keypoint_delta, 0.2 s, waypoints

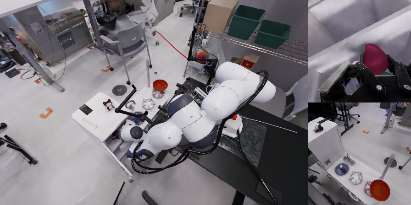R -272 977 412, -53 79 30, -78 -30 -55, 50. Camera 1172, 0 81 58, 100 0 0

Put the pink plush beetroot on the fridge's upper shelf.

R501497498471488478533513522
